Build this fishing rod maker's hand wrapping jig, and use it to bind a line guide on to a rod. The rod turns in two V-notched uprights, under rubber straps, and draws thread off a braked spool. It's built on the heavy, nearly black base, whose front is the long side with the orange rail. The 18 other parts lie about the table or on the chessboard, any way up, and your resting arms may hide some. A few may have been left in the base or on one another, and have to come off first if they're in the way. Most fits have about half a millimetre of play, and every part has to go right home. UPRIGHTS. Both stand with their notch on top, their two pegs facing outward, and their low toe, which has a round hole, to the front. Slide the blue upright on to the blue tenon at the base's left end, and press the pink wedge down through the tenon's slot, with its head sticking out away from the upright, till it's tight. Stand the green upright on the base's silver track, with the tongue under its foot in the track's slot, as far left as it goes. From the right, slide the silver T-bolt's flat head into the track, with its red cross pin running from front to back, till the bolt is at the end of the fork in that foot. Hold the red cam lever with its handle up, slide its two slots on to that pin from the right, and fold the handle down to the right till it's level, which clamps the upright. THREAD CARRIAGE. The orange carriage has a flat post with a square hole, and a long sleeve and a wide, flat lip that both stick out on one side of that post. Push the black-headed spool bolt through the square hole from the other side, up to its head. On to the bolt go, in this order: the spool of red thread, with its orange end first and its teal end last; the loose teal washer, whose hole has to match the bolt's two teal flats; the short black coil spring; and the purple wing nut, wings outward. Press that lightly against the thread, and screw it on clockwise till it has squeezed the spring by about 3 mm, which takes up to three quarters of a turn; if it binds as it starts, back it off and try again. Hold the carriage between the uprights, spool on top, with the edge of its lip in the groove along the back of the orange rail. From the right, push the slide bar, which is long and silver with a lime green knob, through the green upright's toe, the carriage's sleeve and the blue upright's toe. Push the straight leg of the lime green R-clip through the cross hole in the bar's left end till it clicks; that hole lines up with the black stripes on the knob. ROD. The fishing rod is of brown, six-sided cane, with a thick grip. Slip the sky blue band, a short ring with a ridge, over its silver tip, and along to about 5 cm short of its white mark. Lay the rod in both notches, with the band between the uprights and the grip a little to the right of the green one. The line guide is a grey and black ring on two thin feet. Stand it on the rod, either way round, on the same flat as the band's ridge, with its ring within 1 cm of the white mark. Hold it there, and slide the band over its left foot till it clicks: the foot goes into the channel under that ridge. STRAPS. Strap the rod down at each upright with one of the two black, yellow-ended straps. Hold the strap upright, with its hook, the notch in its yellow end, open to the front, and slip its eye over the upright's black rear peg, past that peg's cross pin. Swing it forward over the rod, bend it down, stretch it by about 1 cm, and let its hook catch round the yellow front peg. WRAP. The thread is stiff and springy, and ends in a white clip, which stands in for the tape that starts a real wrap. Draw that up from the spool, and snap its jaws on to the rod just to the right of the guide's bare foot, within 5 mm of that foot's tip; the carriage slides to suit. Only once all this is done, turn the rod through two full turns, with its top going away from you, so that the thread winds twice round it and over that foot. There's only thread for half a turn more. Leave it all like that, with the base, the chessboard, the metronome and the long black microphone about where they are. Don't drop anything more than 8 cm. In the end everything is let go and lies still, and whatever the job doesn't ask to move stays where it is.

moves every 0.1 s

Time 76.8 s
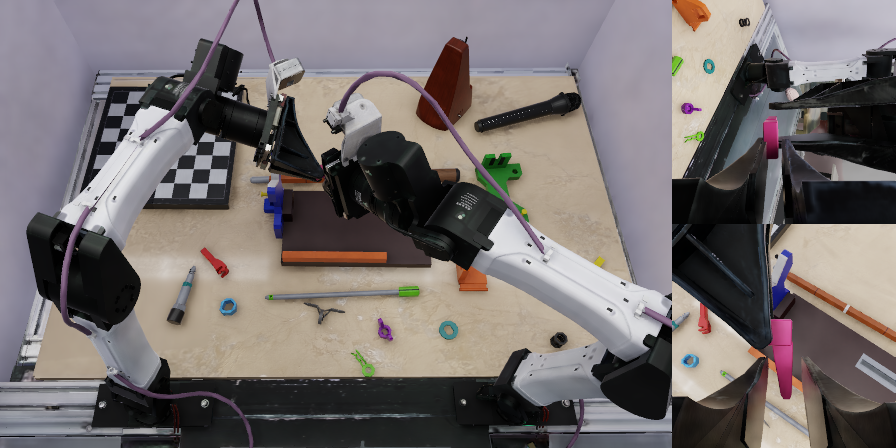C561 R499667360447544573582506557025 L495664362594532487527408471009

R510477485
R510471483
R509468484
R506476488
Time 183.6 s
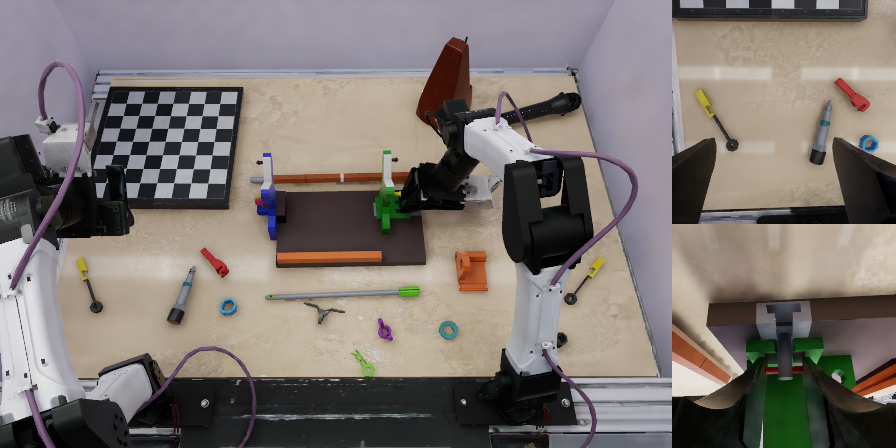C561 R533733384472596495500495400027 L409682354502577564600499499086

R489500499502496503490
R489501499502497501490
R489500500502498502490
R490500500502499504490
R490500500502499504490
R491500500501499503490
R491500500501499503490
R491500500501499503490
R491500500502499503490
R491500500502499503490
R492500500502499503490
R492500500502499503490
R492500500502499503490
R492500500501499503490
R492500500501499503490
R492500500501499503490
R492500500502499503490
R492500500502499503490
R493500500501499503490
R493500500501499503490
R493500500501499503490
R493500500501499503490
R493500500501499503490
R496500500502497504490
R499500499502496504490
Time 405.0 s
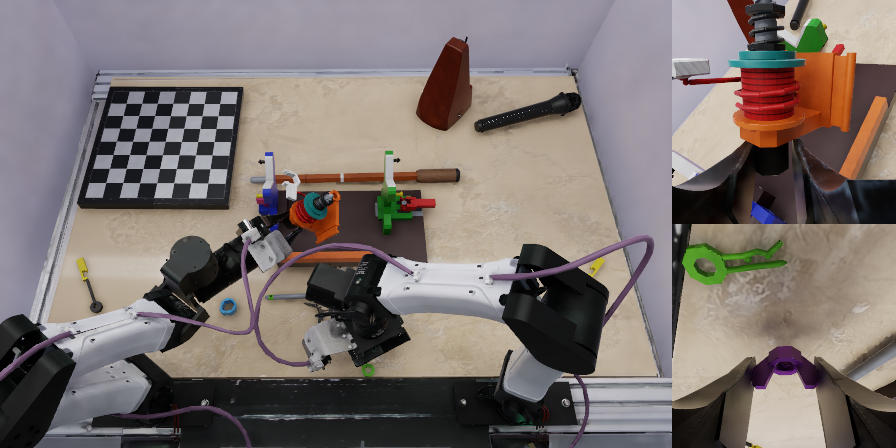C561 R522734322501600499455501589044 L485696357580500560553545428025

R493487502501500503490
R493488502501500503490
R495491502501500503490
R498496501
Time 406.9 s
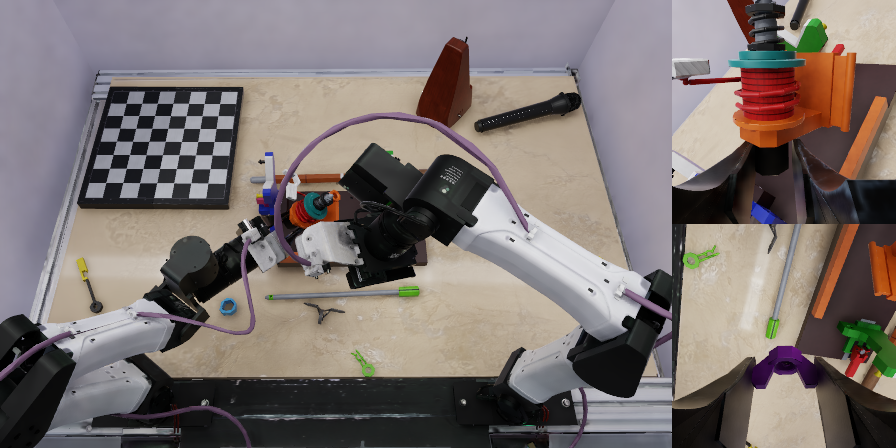C561 R513682335459591504473483595044 L485696357580500560553545428025

R478456539492500517490
R477469538493499516490
R476481533493498515490
R476492526494497513490
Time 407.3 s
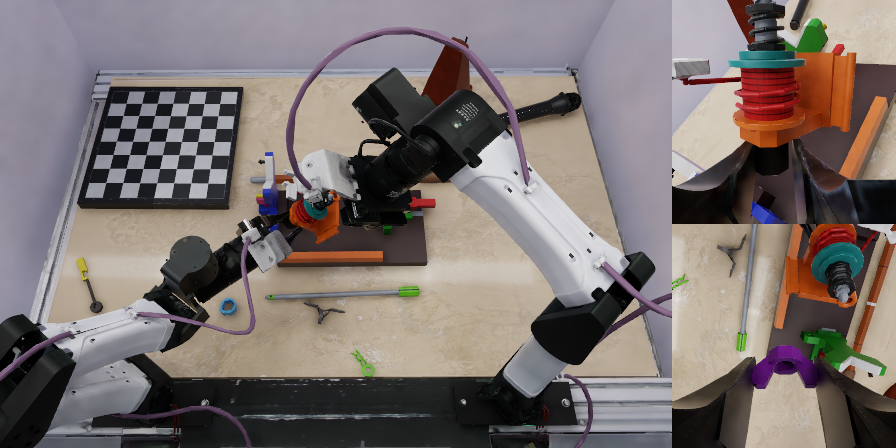C561 R508671348446584504480483596044 L485696357580500560553545428025

R478496521494497512490
R481496515496497510490
R482499513497498509490
R483503512498498508490
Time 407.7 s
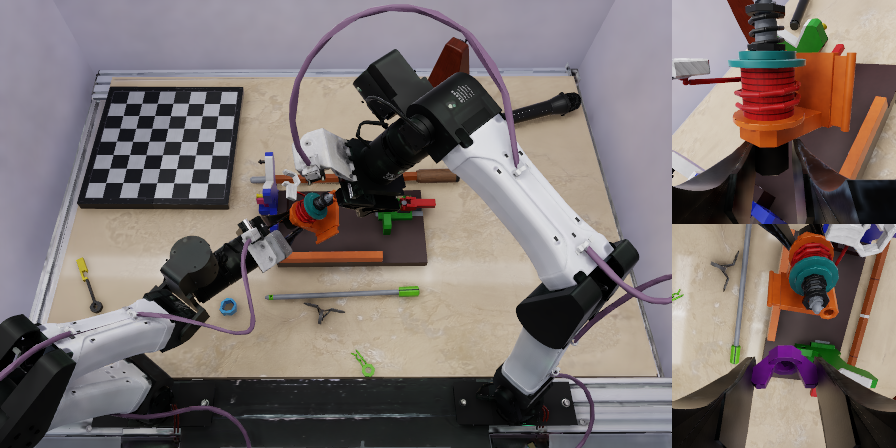C561 R506671352442581501481485597044 L485696357580500560553545428025

R483506514498498508490
R482507516499499508490
R482508517499499507490
R482509515499498507490
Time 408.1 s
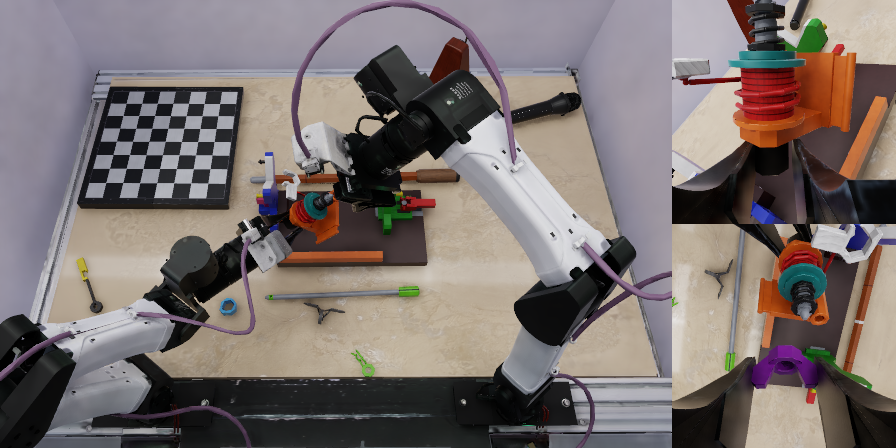C561 R504671355439579501482484597044 L485696357580500560553545428025

R483511515498498506490
R484511515498499506490
R486510513498499506490
R487509510499498505490
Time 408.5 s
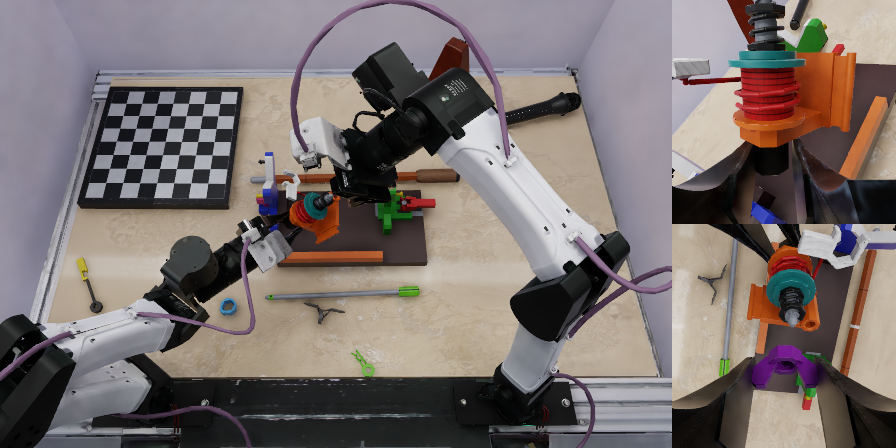C561 R503672357437578502483484597044 L485696357580500560553545428025

R488508507498498505490
R489509506498498504490
R489509505498498504490
R490509506498498503490
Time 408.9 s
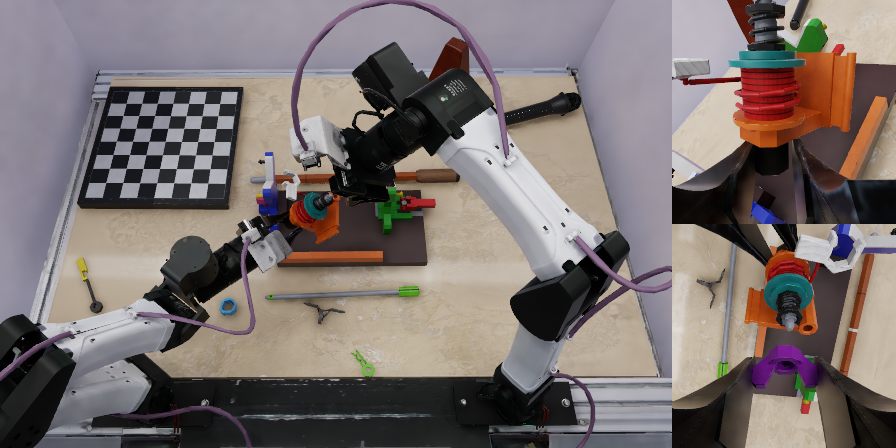C561 R502672358436577501482484597044 L485696357580500560553545428025

R491508505498498503490
R493505504
R496502502
hold
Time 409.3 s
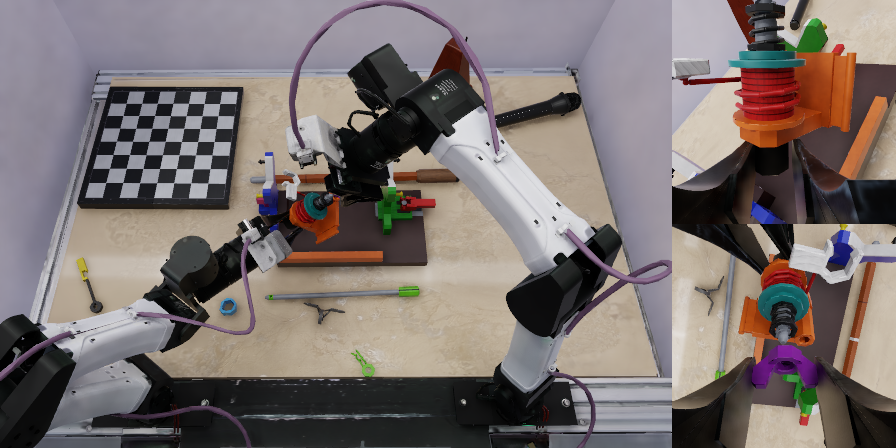C561 R500674359434576499482485597044 L485696357580500560553545428025

R500498499
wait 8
R500502499
R499505499
R498507498
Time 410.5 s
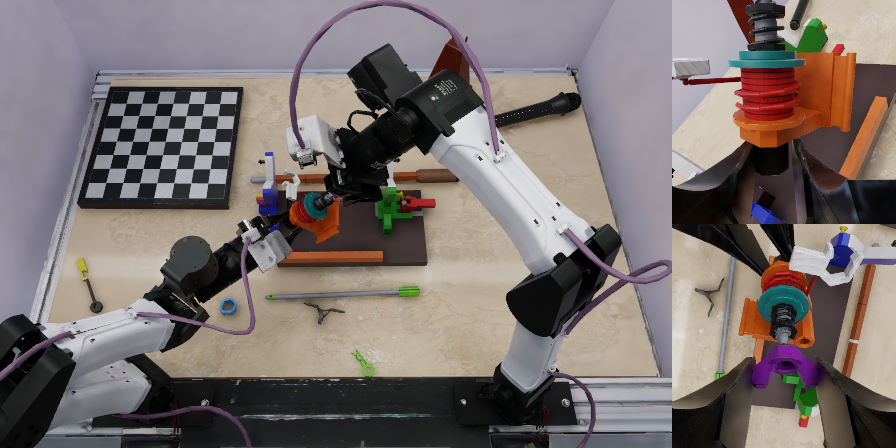C561 R499674359434575499481485597044 L485696357580500560553545428025

R497509498
R497504499
R497499501503501501490
R498495501504501502490
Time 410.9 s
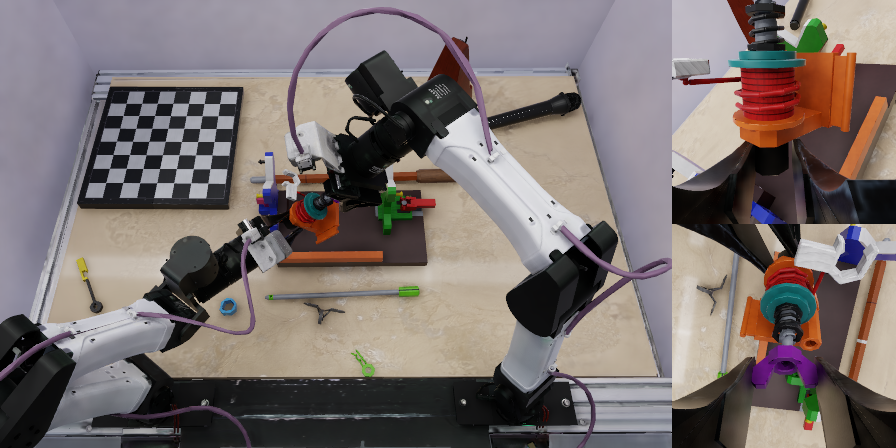C561 R499678359436576497481488597044 L485696357580500560553545428025

R498494500504501502490
R499494499503501501490
R499494500503501501490
R499495499
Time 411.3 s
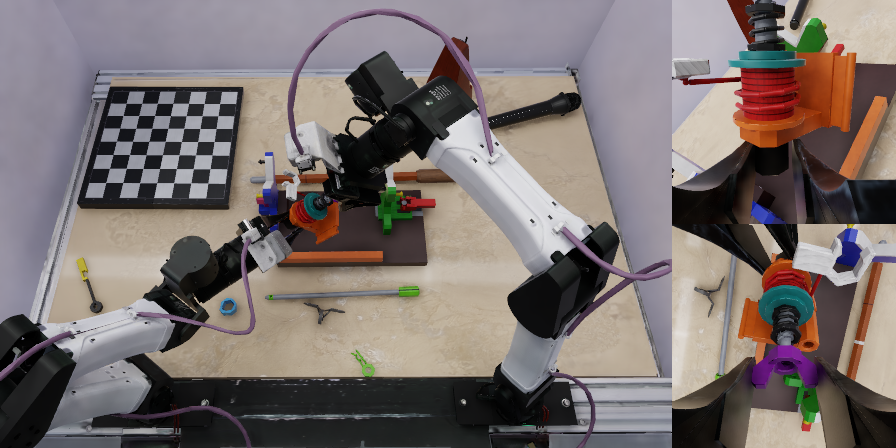C561 R499678359435576498481486597044 L485696357580500560553545428025

R500495499
R500497500
R501499501
R500502501
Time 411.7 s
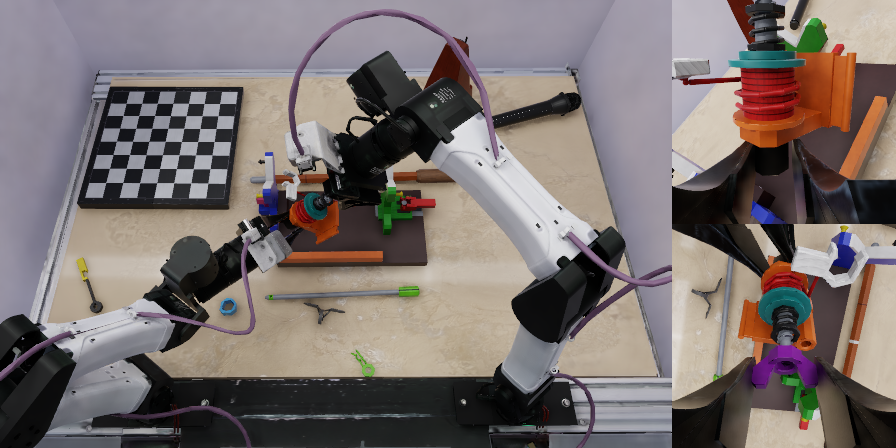C561 R499676359434575500482484597044 L485696357580500560553545428025

R500502501
R500502501
R500502500
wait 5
R499504500
R498505500499500499490
R496505500
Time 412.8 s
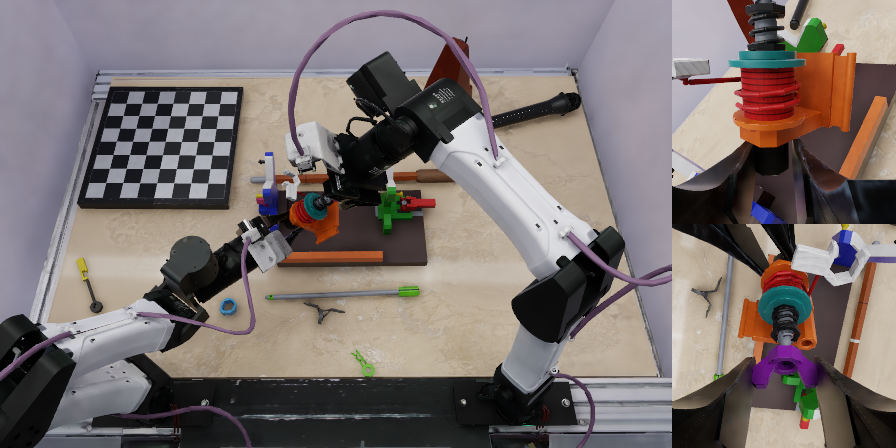C561 R499676359435576500482484597044 L485696357580500560553545428025

R495504501500500501490
R494504500
R495504500499499502490
R496503500499499501490
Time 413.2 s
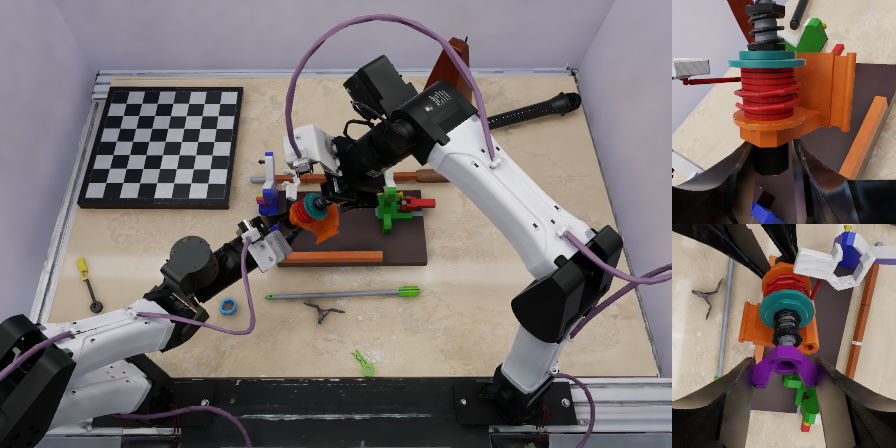C561 R498678358435576500482485597044 L485696357580500560553545428025

R497503500499499499490
R496503501500500499490
R495504502501501500490
R495504502500501501490
R494504503500501502490
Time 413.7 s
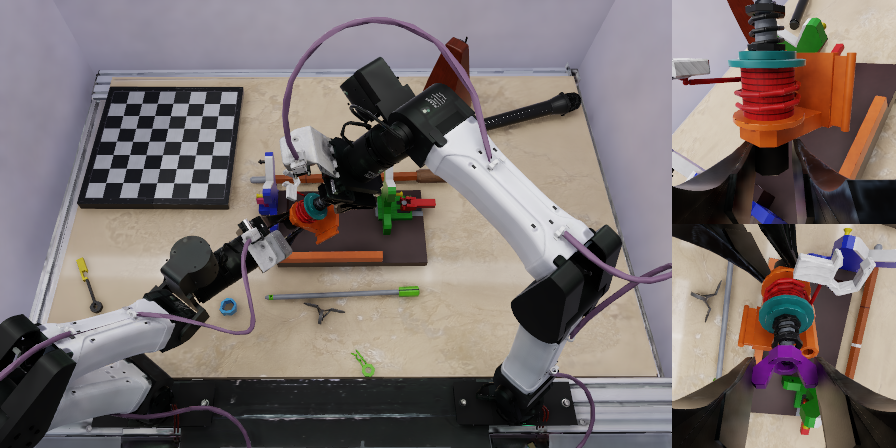C561 R497678359434575500482484597044 L485696357580501560553545428025

R495503501499500501490
R496503498498498501490
R497503499499499500490
R497503500
R497503500
R497503500
R497503500
R497503500
R498503500
R498503500
R498503500
R499503500
R499502500
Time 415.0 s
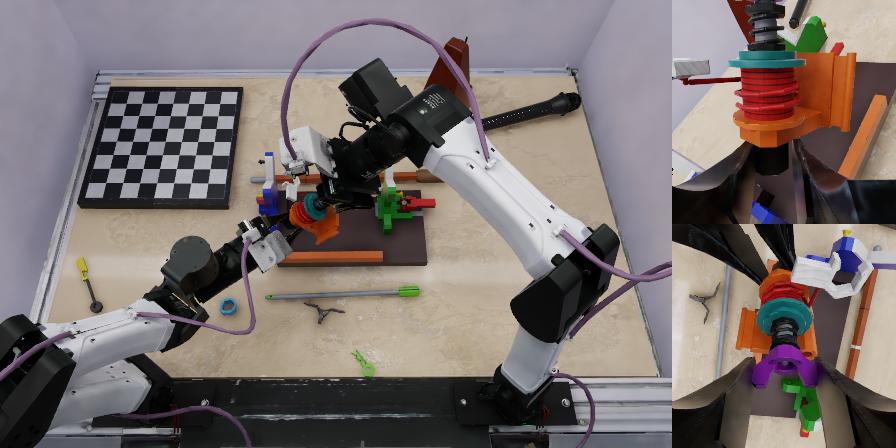C561 R497679359434575500482484597044 L485696357580501560553545428025

R499502500
L501498500
L501498500
L501497500
L501497500
R500500500495506500490 L501497500
R500500501489512501490 L501497500
R500500501484518501490 L501497500
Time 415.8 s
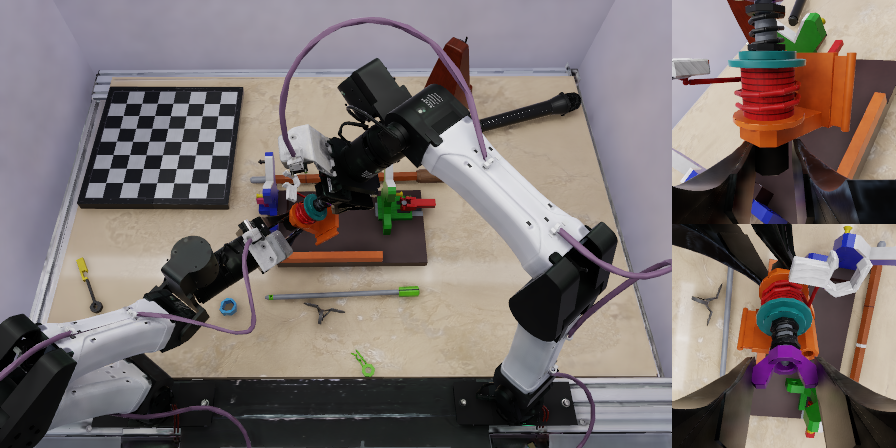C561 R497680359435576500486489598044 L485697357580502560553544428025

R500499501481521501490 L501496500
R500496500480523501490 L500495501
R500494500479524501490 L500494501
R501494499479525500490 L501494501
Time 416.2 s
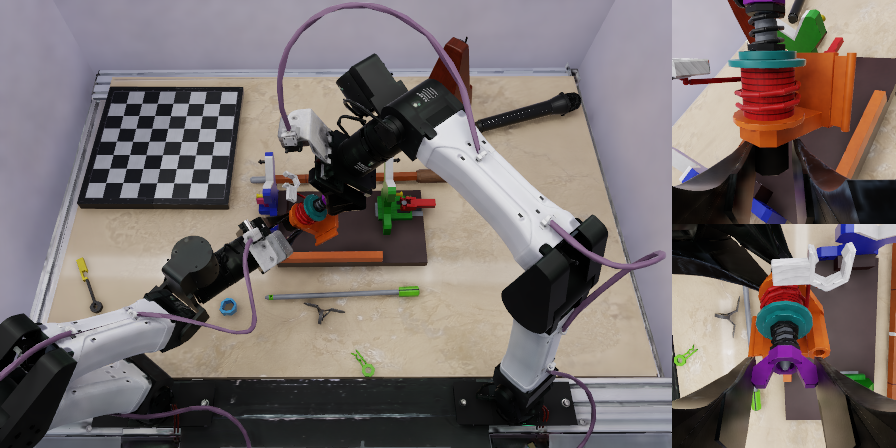C561 R496681359434575499506506600044 L484697357580503560553544428025

R501494499479525500490 L502494500
R501494499479525500490 L502494500
R501494499479525500490 L501494500
R501494499479525500490 L501495501
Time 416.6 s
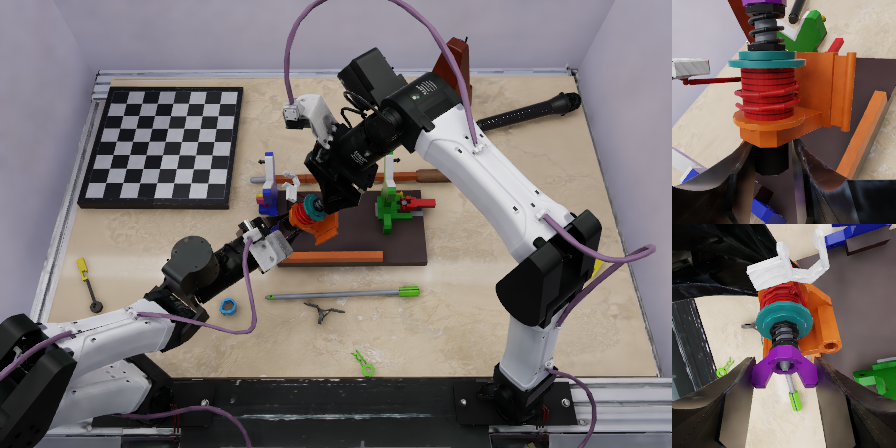C561 R496681359435576500528524593044 L484697357580502560553544428025

R501495499479525500490 L501495500
R501495499484519500490 L501495500
R501495499489513500490 L501496500
R501495499494507500490 L500496501
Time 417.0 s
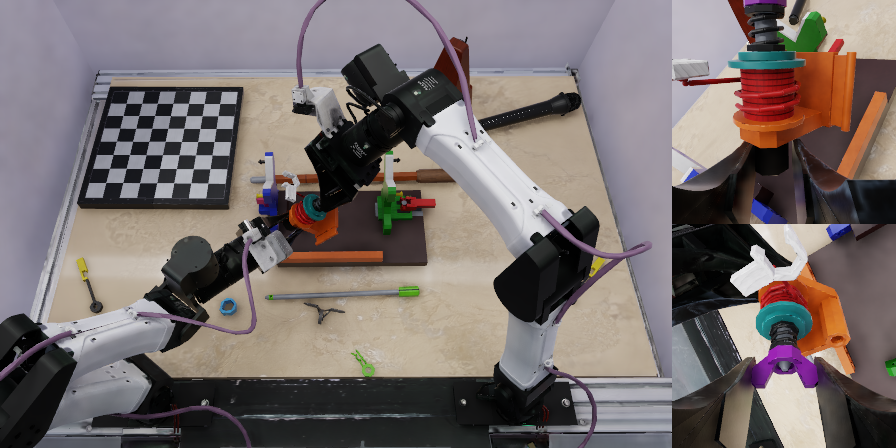C561 R496681359434575500542537583044 L485697357580502560553544428025

R502495500497505500490 L500496501
R502495500498503500490 L500497500
R502496500 L501497500
R502496500 L501497500
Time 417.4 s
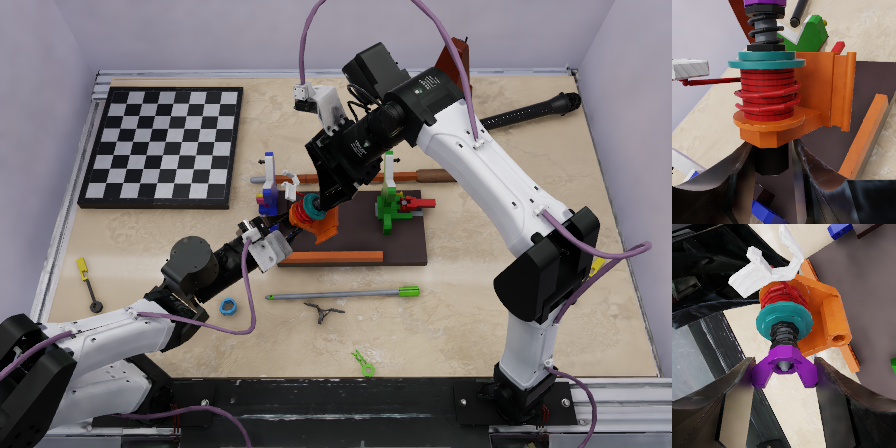C561 R496680359434575500544538581044 L485696357580501560553545428025

R502498499
hold
hold
hold
R500502500497503499490
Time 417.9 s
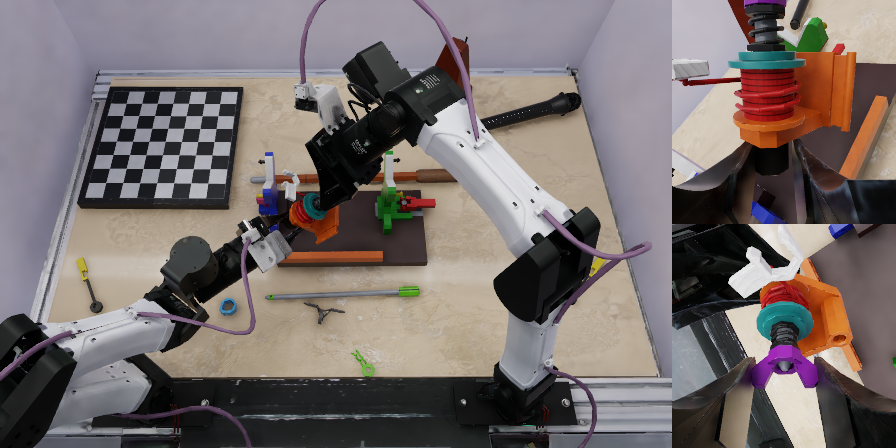C561 R496680359434575500545539580044 L485696357580500560553545428025

R498505500493506499490
R499505500488512499490
R499505501485516499490
R499504501482519499490
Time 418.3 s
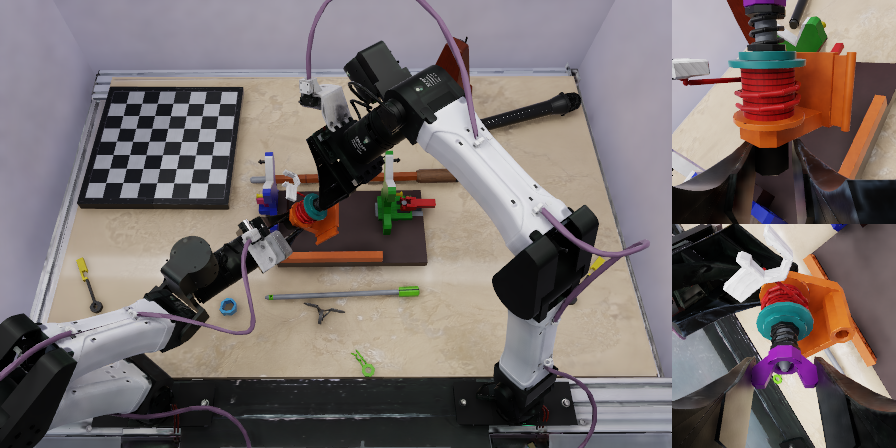C561 R496680359435576500553546571044 L485696357580501560553545428025

R498504501481520499490
R498504501481521500490
R498503500481522500490
R499503501481522500490
